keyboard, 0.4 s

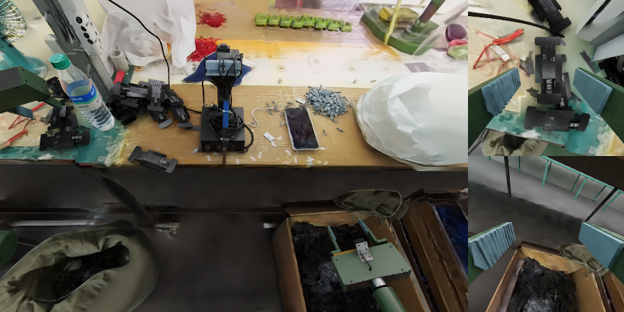R 352 644 156, -7 38 92, 94 -29 19, 86. L -503 461 420, -3 90 43, 94 -12 33, 72. Camera 1267, 3 85 52, 100 -4 0

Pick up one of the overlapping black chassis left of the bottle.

L> d2 f6 w4 i2 x1
